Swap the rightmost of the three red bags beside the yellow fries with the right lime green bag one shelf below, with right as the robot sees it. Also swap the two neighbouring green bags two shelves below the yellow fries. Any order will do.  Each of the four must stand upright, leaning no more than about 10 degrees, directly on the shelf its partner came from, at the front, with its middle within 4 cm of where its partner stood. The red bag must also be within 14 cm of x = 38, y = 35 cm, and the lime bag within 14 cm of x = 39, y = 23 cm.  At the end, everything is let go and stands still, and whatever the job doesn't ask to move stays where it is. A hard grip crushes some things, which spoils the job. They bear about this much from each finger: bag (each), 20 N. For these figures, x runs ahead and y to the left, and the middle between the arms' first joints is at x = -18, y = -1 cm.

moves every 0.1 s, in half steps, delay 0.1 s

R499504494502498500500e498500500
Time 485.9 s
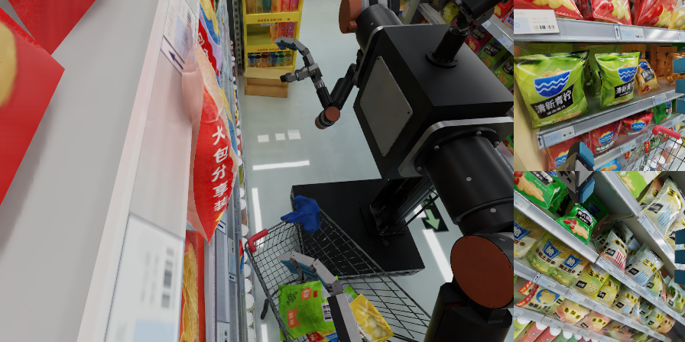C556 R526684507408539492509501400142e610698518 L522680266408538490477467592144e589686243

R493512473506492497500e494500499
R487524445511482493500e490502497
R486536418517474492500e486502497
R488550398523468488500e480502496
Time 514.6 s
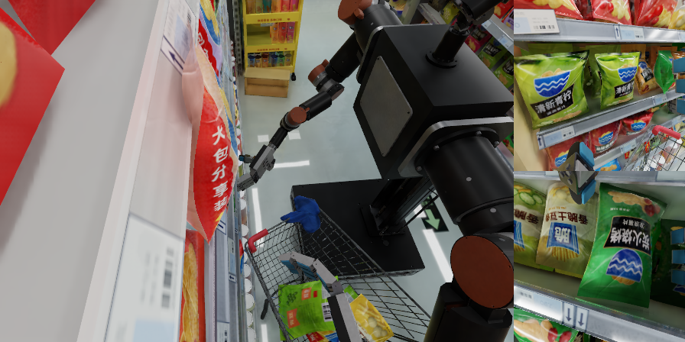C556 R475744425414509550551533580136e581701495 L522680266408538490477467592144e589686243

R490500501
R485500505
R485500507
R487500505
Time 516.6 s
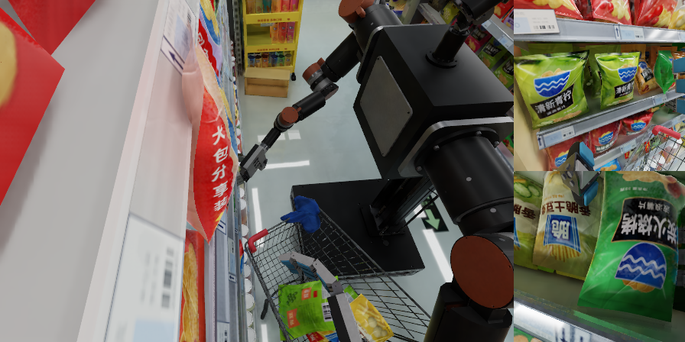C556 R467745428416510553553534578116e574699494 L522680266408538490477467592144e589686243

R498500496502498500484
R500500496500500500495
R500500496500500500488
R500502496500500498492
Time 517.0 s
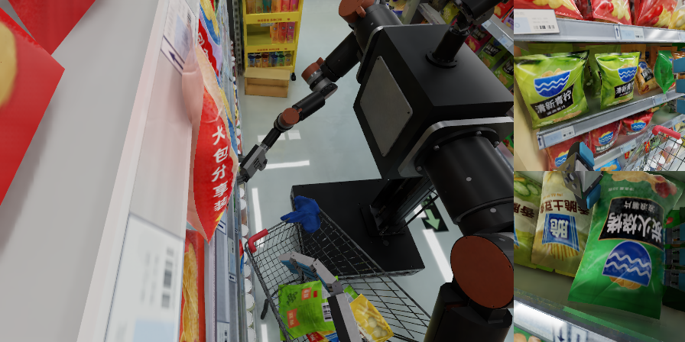C556 R467744427415509552552533579090e573699495 L522680266408538490477467592144e589686243

R500498498498500500496
hold
R500498500
R500498498500500500507
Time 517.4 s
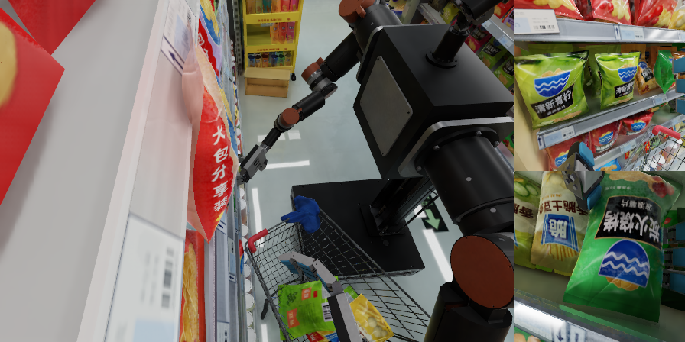C556 R467744427415509552552534578083e573699495 L522680266408538490477467592144e589686243

R500498498500500500506
hold
hold
hold
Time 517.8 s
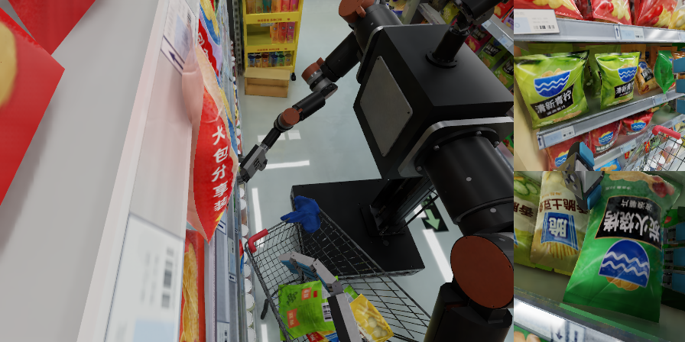C556 R467744426415509552552534578085e573699494 L522680266408538490477467592144e589686243

R500500498500498498500
R498500498500494498500
R494498495500486500500
R495500493500480500500
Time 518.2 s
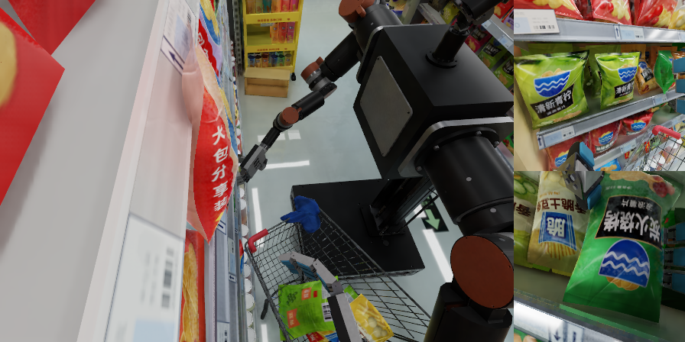C556 R467744425412510547548533581086e571699497 L522680266408538490477467592144e589686243

R493500493500480498500
R493498493500478498500
R493498493500478498500
R492500495500478498500
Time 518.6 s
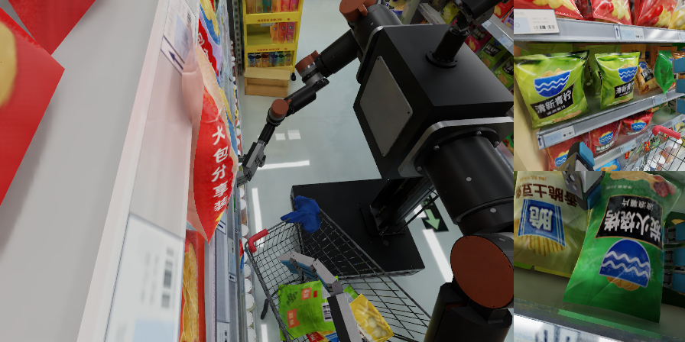C556 R466744423406511532534533588086e563696503 L522680266408538490477467592144e589686243

R493498489500482498500
R495498487500486498500
R500500482500490500500
R500500480
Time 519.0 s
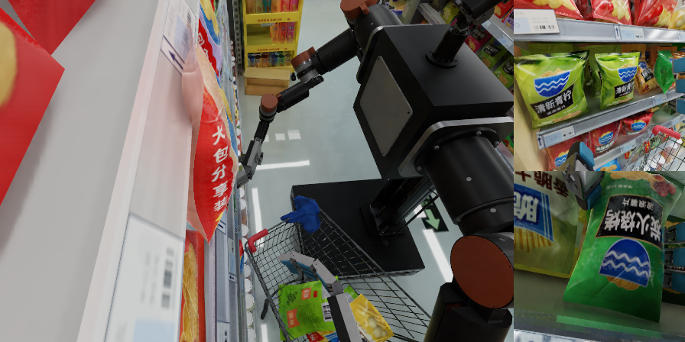C556 R465744421403511522524533591086e558694503 L522680266408538490477467592144e589686243

R502500476
R502500474
R502500474
R504500474
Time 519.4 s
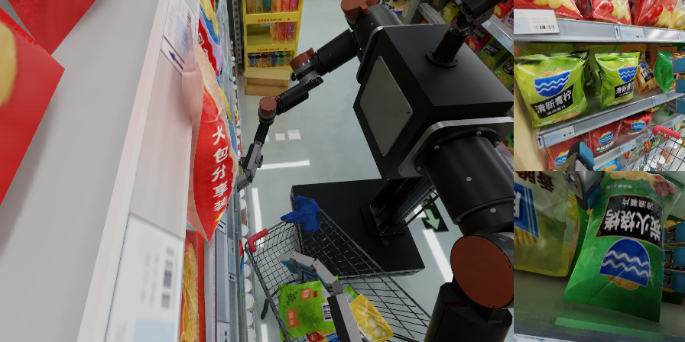C556 R465743416403511522524533591086e557693499 L522680266408538490477467592144e589686243

R505500472
R505500472
R502500474
R502500474
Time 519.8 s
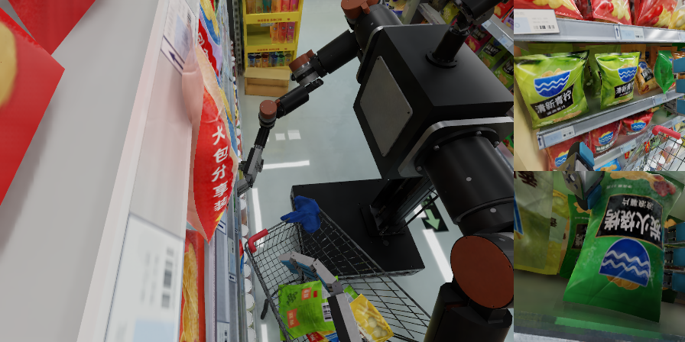C556 R465743410403511522524533591086e557692495 L522680266408538490477467592144e589686243

R504500474
R504500474
R502500474
R503500472
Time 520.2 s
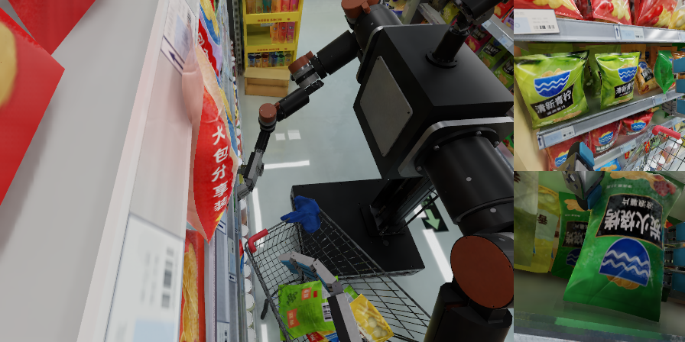C556 R466743405403511522524533591086e556690490 L522680266408538490477467592144e589686243

R505500472
R504500474
R504500484
R501500486
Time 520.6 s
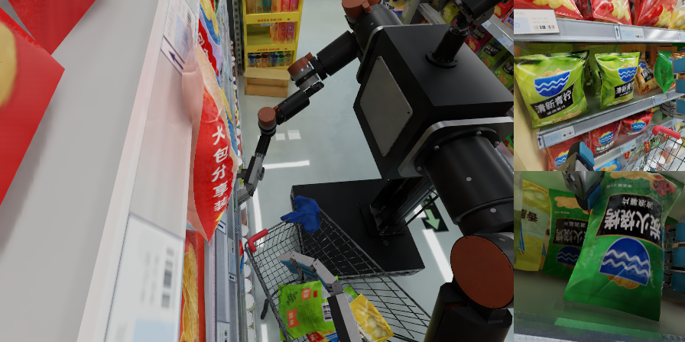C556 R467743400403511522524533591086e555688485 L522680266408538490477467592144e589686243

R502500484
R504500482
R504500484
R502500484
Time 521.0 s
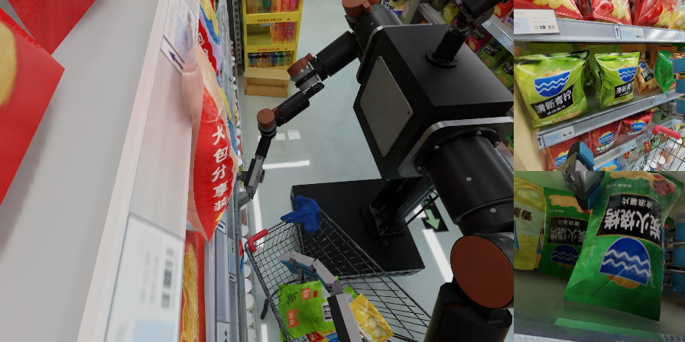C556 R467744397403511522524533591086e555687482 L522680266408538490477467592144e589686243

R501500486
R503500488
R503500488
R501500488
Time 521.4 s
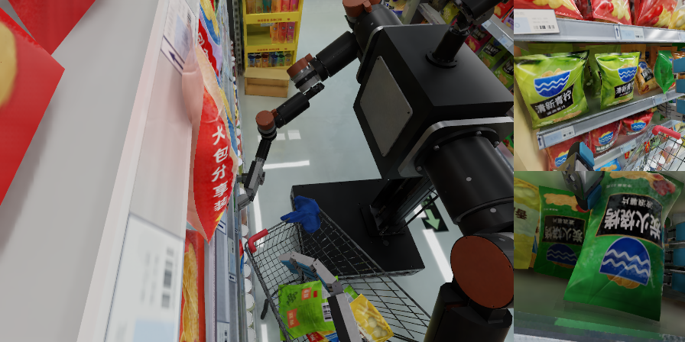C556 R467744395403511522524533591086e554685479 L522680266408538490477467592144e589686243

R501500490
R503500490
R503500490
R503500492
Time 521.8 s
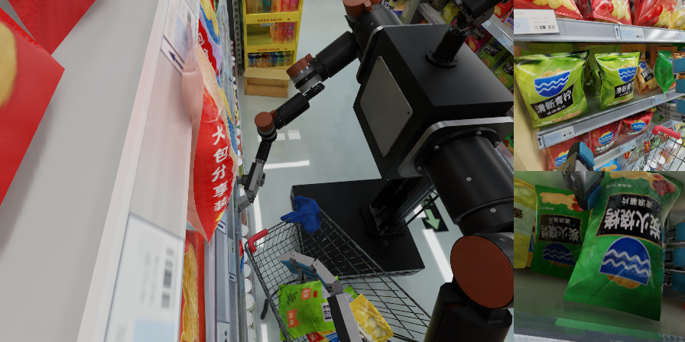C556 R467744393403511522524533591085e554684476 L522680266408538490477467592144e589686243

R500500496
R500502496
R503502494
R503500494e496498500
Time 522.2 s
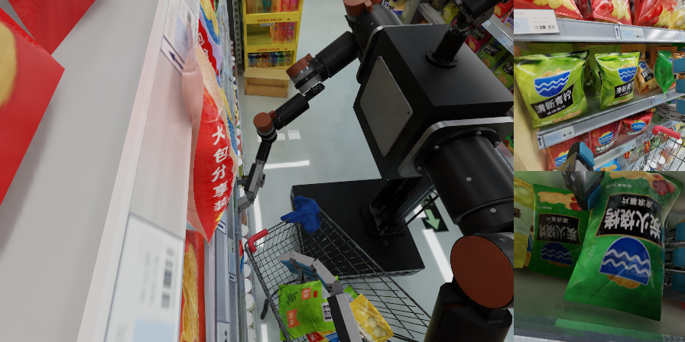C556 R467744392403511522524533591085e553682475 L522680266408538490477467592144e589686243

R501500494
R501502494
R503502494
R503502494
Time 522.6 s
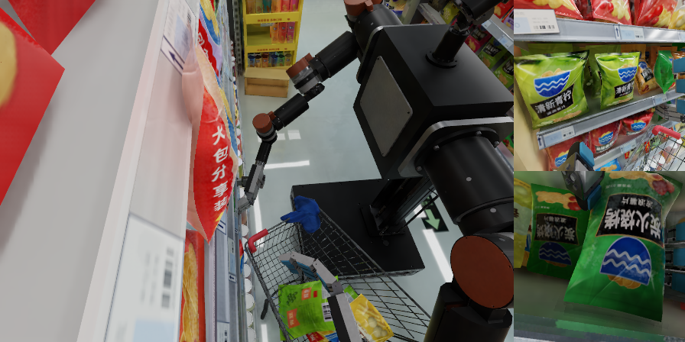C556 R467744391403511522524533591085e553681473 L522680266408538490477467592144e589686243

R503500494
R503500494
R502502496
R501502494
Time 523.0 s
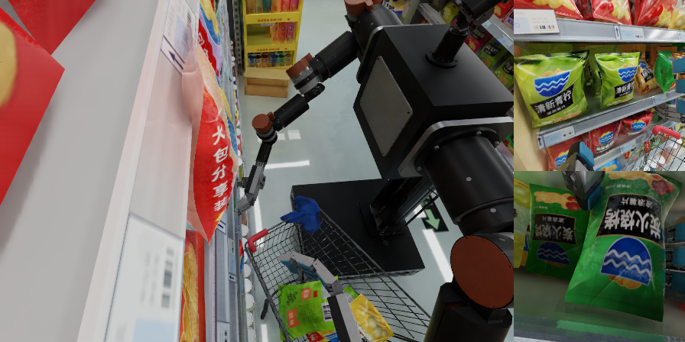C556 R467744391403511522524533591085e553680471 L522680266408538490477467592144e589686243

R501502494
R500500496e498498498
hold
hold
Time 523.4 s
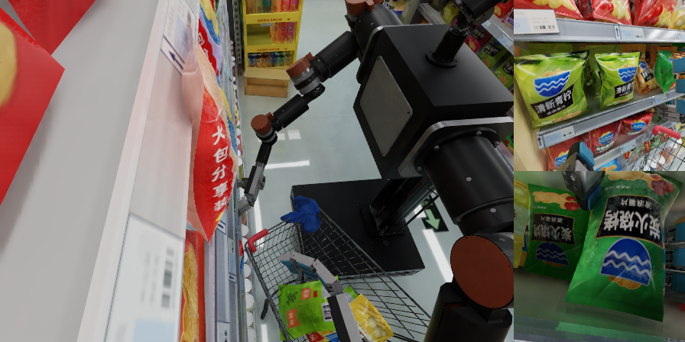C556 R467744390403511522524533591085e552679470 L522680266408538490477467592144e589686243

hold
hold
hold
hold
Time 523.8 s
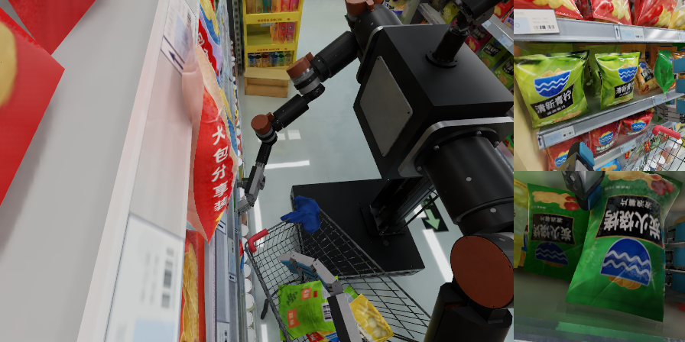C556 R467744390403511521524533591085e552679470 L522680266408538490477467592144e589686243

hold
hold
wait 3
R502500500500498500514
R502500502500498500514
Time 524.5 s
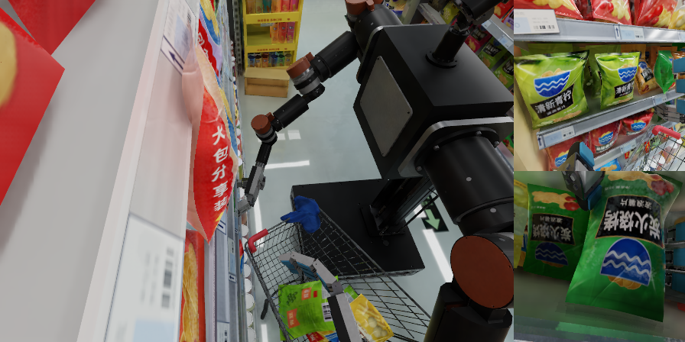C556 R468744390403511521523533592091e552679471 L522680266408538490477467592144e589686243

R499502506500500500519
R501500506500500500515
R501500506500500500520
R501500510500500500515
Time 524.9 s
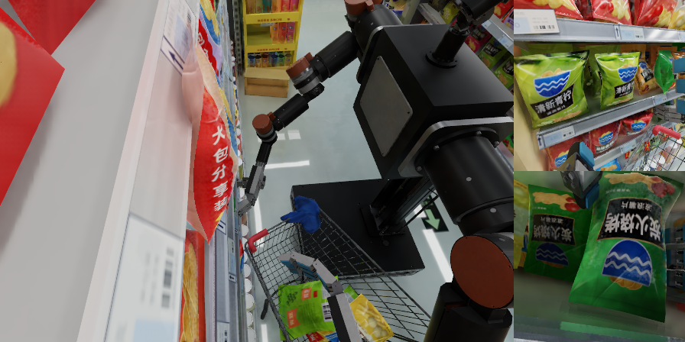C556 R468744391403511521524533591115e553681474 L522680266408538490477467592144e589686243

R503500508500500500517
R505500509500500500512
R512498505500500500509
R516498506502500502505
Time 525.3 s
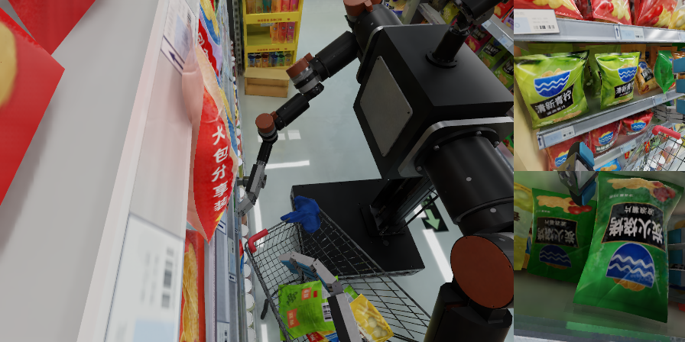C556 R469744392403512521524533591132e554685478 L522680266408538490477467592144e589686243

R520500506
R524498504
R524498504e526522519
R524498504500498502500e527520515
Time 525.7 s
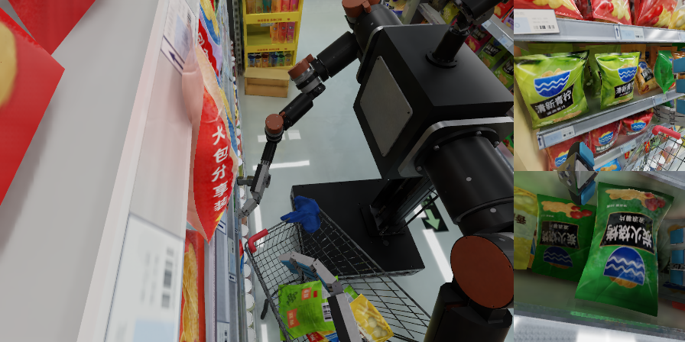C556 R474745392403511521524532592134e557689483 L522680266408538490477467592144e589686243

R524498504498496500500
R522496506500494502500
R522496506500492502500
R522498504500490502500
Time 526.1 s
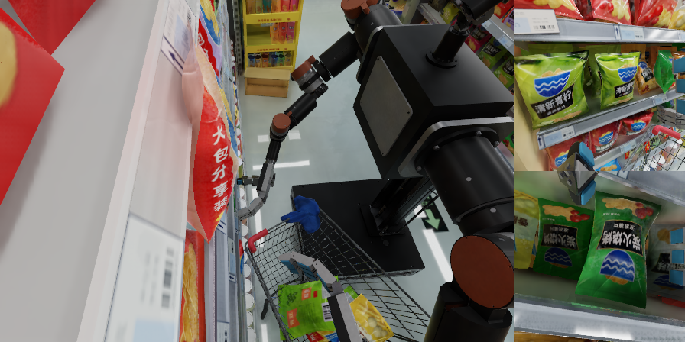C556 R480744393402512517520533592134e561692487 L522680266408538490477467592144e589686243

R522498504500490502500
R522496504500492502500
R512496505
R510498505500494502505
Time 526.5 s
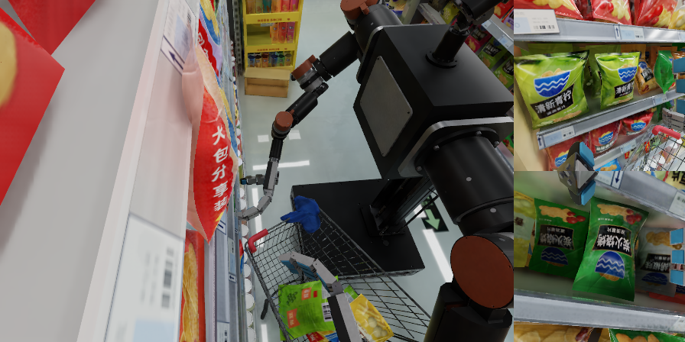C556 R484745393401511511514533593134e562694491 L522680266408538490477467592144e589686243

R514498503500492502505
R512498505
R512496503500496502500e514506505
R512496503500494502500
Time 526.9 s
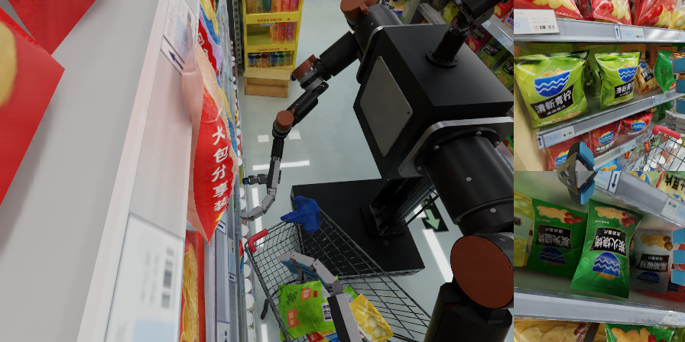C556 R488745393401510506509533594138e563695492 L522680266408538490477467592144e589686243

R510496505500496500500
R508496505500496502500
R508496505
R506496505500496502500
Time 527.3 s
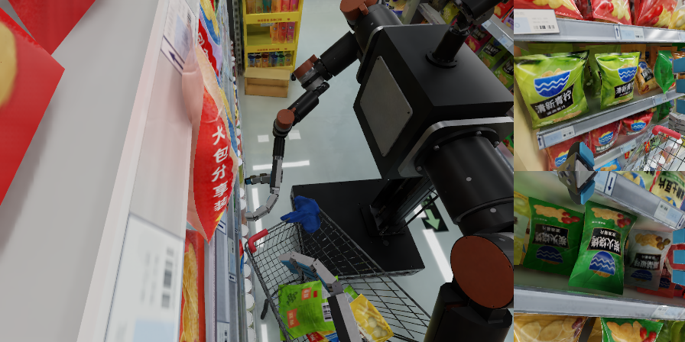C556 R490744393401510503506534594138e564696494 L522680266408538490477467592144e589686243

R506496505
R504494504500498500500
R504494504
R502496504500498502500
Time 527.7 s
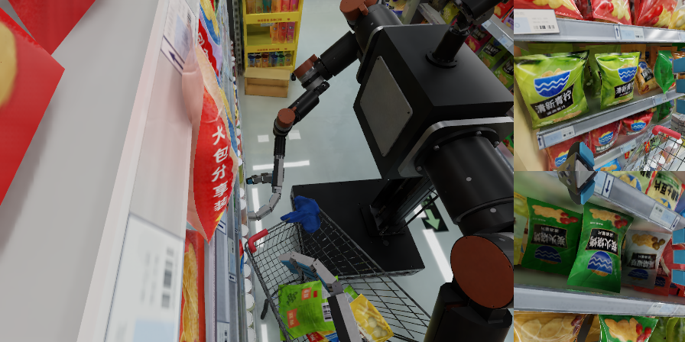C556 R492744393401511500504534594138e564696495 L522680266408538490477467592144e589686243

R506490505500496502500
R510484505502494502500
R506486505
R502488504500498502500
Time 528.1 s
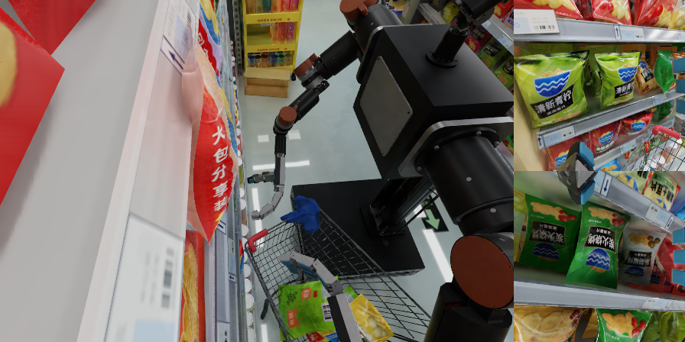C556 R493742393401510497500533594138e564696497 L522680266408538490477467592144e589686243

R500492504
R497496506
R497496506
R498496504
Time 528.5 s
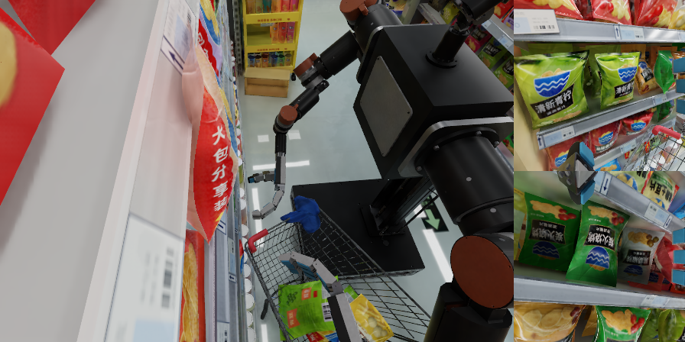C556 R494742393401510496500534594138e564696498 L522680266408538490477467592144e589686243

R498496504
R498496504
R498498502
hold
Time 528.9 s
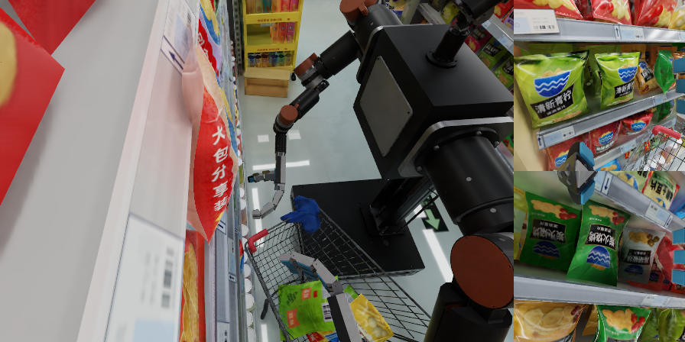C556 R494741393401509496500534594138e564696498 L522680266408538490477467592144e589686243

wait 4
R500494496e498498498
R500474480500496500500e493496491
R500446460498492500500e486490479
R497422447498492500500e483486470
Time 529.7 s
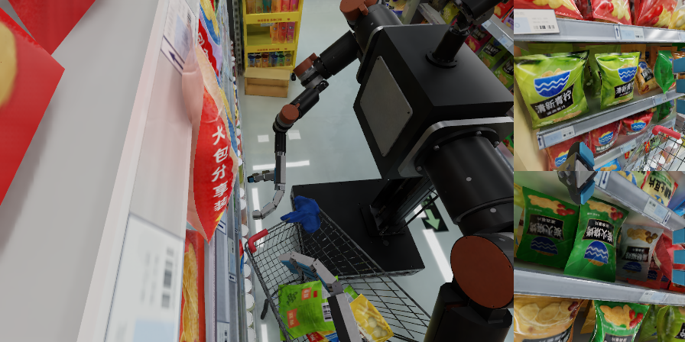C556 R494736389401510494498534594138e562695495 L522680266408538490477467592144e589686243

R498404441500492500500e479482464
R498390441500494502500e480478460
R495384449e480476458
R494382457502500504500e480474458
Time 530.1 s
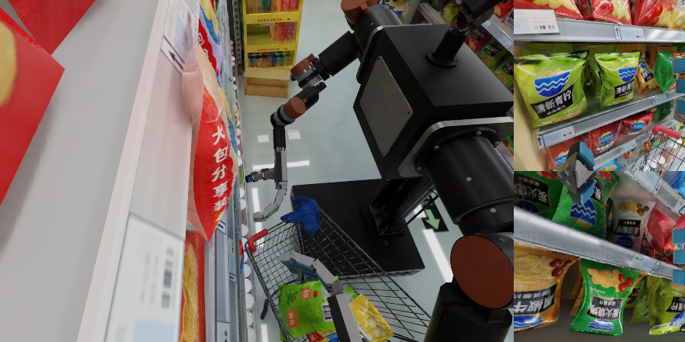C556 R493714378401511490494534594138e559691488 L522680266408538490477467592144e589686243

R493382467502504504500e482474460
R492390477500506502500e485476464
R493408485498506502500e489478469
R495430491498506502500e492484477
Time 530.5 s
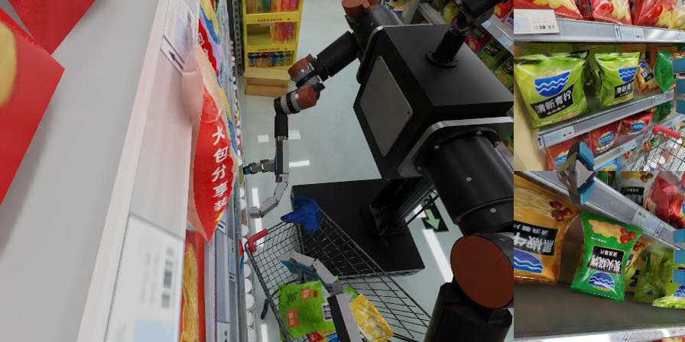C556 R491692373401510495498533594139e555687481 L522680266408538490477467592144e589686243

R498458496e495490487
R500482498e498496496
R500496500
hold
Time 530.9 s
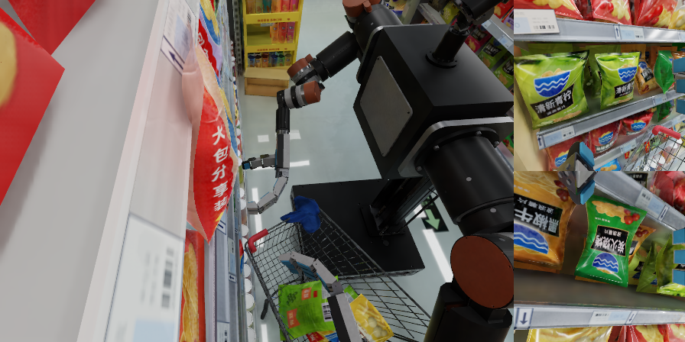C556 R491686372401510496499534594139e554685478 L522680266408538490477467592144e589686243

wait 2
R496500500
R492500499
R486498501500500498500
R482498500502500496500
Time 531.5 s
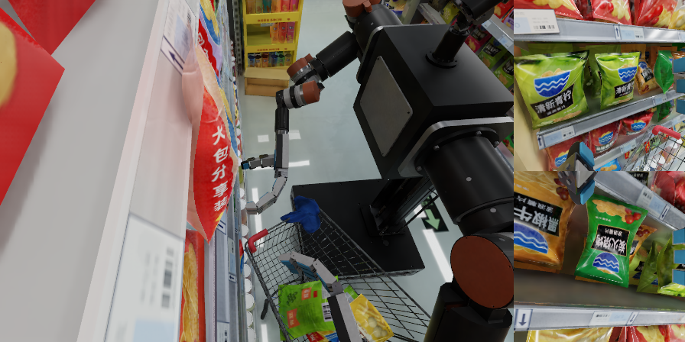C556 R489686372401510496499533594139e553684478 L522680266408538490477467592144e589686243

R478498500
R476498500502500498500e471480507
R474498501502500496500e469478507
R474498501
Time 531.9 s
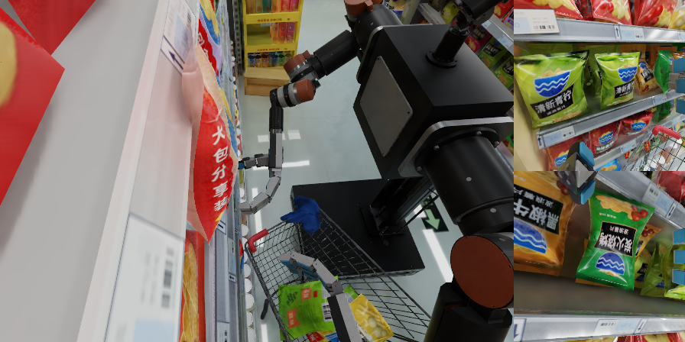C556 R484686372401513496500532595139e549680478 L522680266408538490477467592144e589686243

R476498502502500498500
R476498502502500496500
R476498498
R476498498
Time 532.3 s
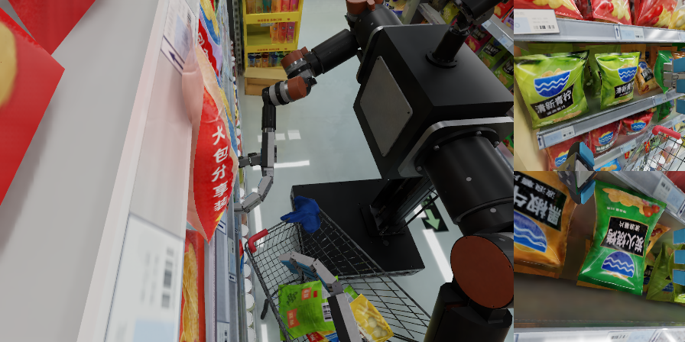C556 R479686372401514496501531595139e545676478 L522680266408538490477467592144e589686243

R478500496500502498500
R480502494
R488500497
R488500497
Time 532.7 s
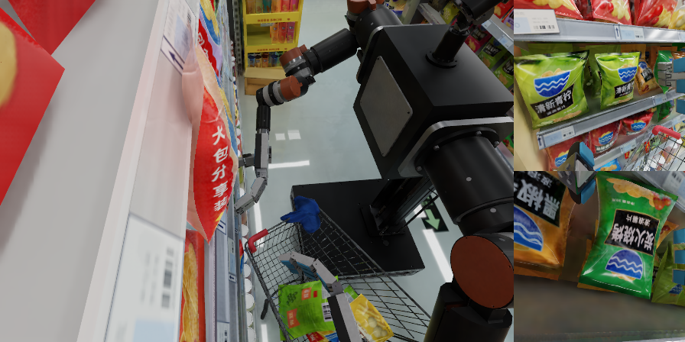C556 R475686372401515497502530595139e543673476 L522680266408538490477467592144e589686243

R486502495502502500500
R488502497
R490500497
R488502497
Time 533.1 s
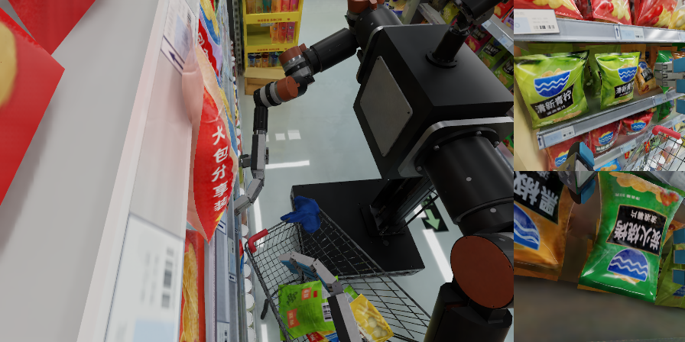C556 R473686371401515498503530595139e542672475 L522680266408538490477467592144e589686243

R488502495500502500500e505494486
R494500497e507498489
R498500498500500500492
R494502497500500500492
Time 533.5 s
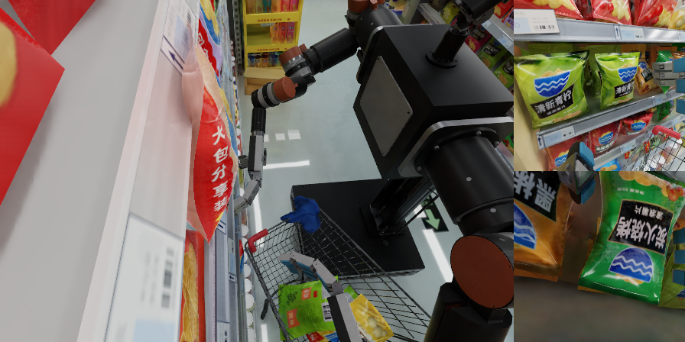C556 R471687370401515499503530595132e542670473 L522680266408538490477467592144e589686243

R496502496500502500485
R500500496500500500486
R503500494500500500487
R503500494500500500489
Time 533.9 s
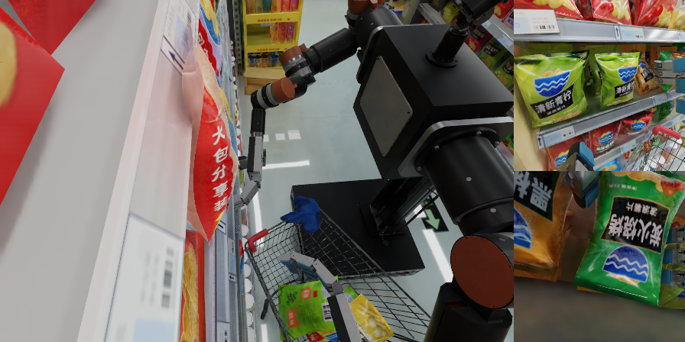C556 R471687369401515499504530595106e542670472 L522680266408538490477467592144e589686243

R502500496
R500500496500500500491
R503500494500500500490
R502500496
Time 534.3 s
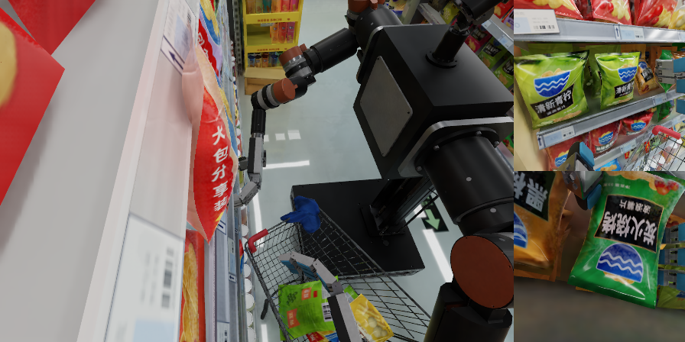C556 R471687368401515499503530595090e542669472 L522680266408538490477467592144e589686243

R500498498
R500496498
R500492498
R500488498
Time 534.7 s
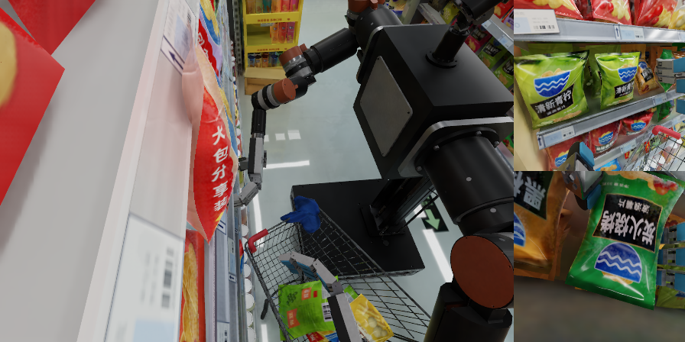C556 R471686368401515499504530595091e542669471 L522680266408538490477467592144e589686243

R500490500
R500492500
R500496500
hold
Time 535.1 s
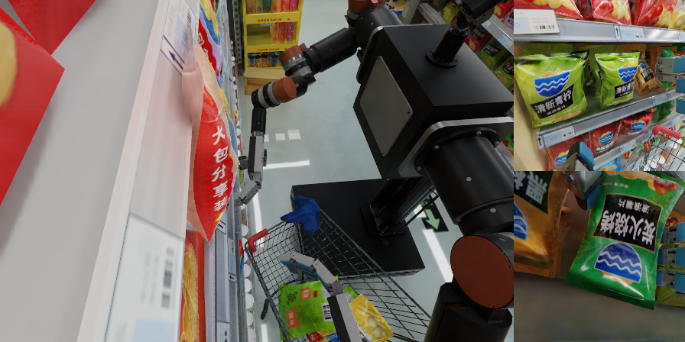C556 R471684368401515499503530595091e542669471 L522680266408538490477467592144e589686243

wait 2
R504500500502500502496
R508500501502502504500
R514500501504502504500
R518500502503502506500
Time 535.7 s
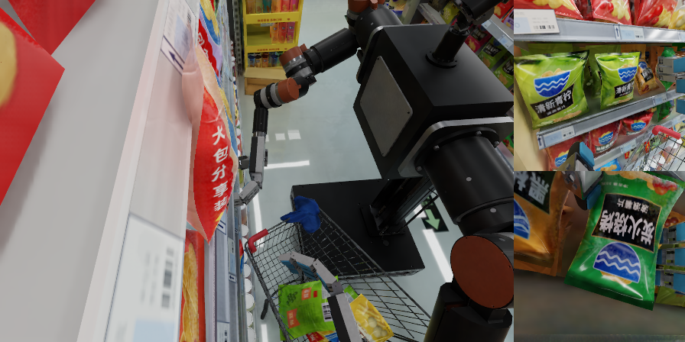C556 R473684368401513500504528596088e543671471 L522680266408538490477467592144e589686243

R522500502501504506500
R524502502
R524502502500504502500
R524502502500506504500
